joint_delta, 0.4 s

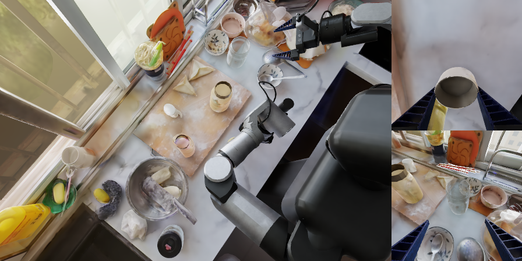R joints 61 -87 -35 -119 21 -17 3, 352 -386 199, 74 40 -54, 48 -87 2, 103. L joints -76 12 -80 -96 64 88 67, 211 -68 26, 0 0 -100, -99 -17 0, 70. Camera 296 225 1039, 12 -17 -98, -81 -58 0

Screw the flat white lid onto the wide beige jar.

R189569719566491301307488 L502654640316577486464459
